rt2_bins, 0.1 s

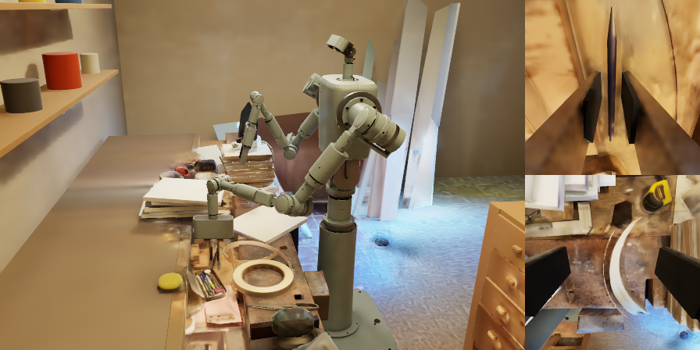R 394 -416 255, 27 1 -96, -3 -100 -2, 88. L 540 110 12, 0 1 -100, -99 11 0, 19. Camera 508 1779 970, -9 -93 -34, -100 10 0

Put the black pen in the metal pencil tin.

0 128 128 128 128 128 128 1 128 128 128 128 128 128 255
